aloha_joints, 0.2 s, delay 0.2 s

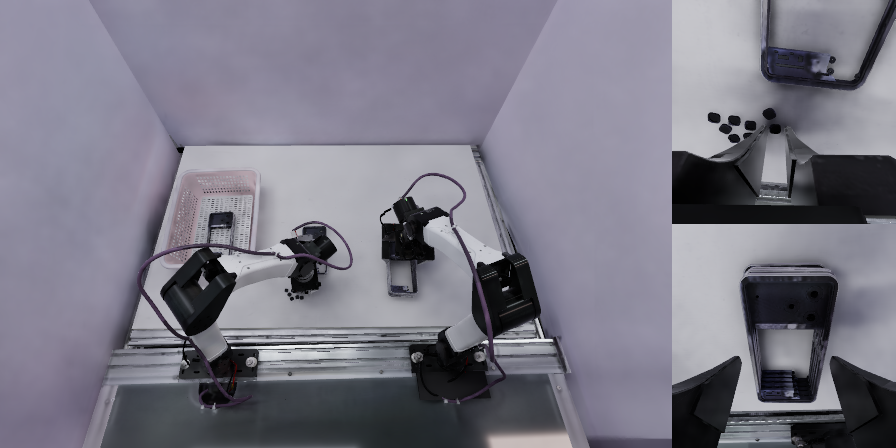R joints 20 88 59 -46 6 23, 267 -209 65, 26 -1 -97, -6 -100 -1, 91. L joints -50 99 58 -41 -12 -56, 200 78 16, 25 3 -97, 12 -99 0, 20. Camera -158 5 961, 52 -2 -85, -3 -100 1
[-0.867, 1.728, 1.019, -0.720, -0.212, -0.981, 0.22, 0.346, 1.543, 1.023, -0.805, 0.099, 0.401, 1.00]

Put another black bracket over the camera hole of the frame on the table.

[-0.867, 1.736, 1.008, -0.699, -0.212, -0.981, 0.00, 0.346, 1.543, 1.025, -0.805, 0.099, 0.401, 1.00]
